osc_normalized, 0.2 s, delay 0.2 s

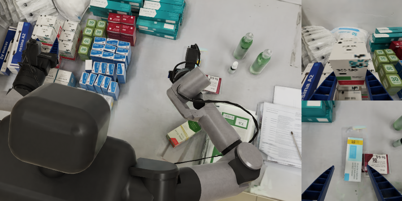R 456 -230 86, 52 2 -86, 5 -100 1, 73. L 441 286 135, 96 4 -27, 4 -100 0, 50. Camera -39 -217 1338, 28 7 -96, 25 -97 0

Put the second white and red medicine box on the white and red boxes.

[0.000, 0.000, 0.000, 0.000, 0.000, 0.000, -0.44, 0.000, 0.001, -0.007, 0.000, 0.000, 0.000, 0.72]
